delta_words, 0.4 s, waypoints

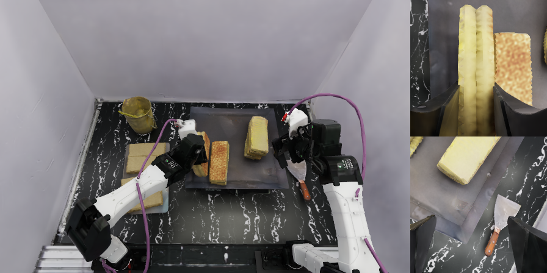R 294 680 392, -24 65 72, 87 -19 46, 88. L -1 793 433, 23 58 78, 95 -31 -5, 34. Camera 985, 2 85 53, 100 -3 0

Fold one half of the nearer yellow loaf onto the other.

R right 0 tipaway 0 open 1 L right 9 up 1 away 6 tipaway 1 ccw 2 tipleft 25 close 3
